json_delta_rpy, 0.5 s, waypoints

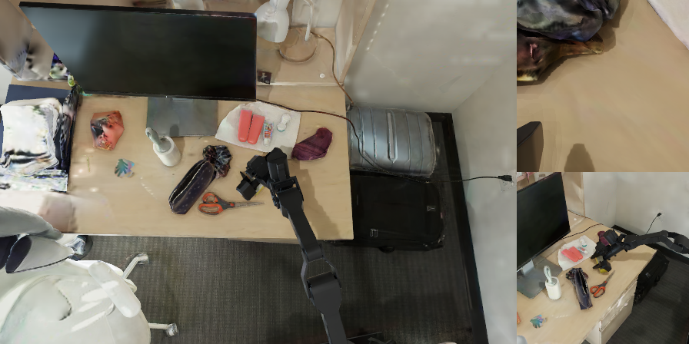R 673 146 36, 66 46 -60, 60 -80 5, 66. Camera 282 184 1183, 30 -5 -95, -17 -99 0

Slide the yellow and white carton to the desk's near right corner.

{"arm": {"position": {"x": -20.8, "y": -24.7, "z": -3.9}, "rotation": {"roll": -2.4, "pitch": 3.5, "yaw": 0.6}}}
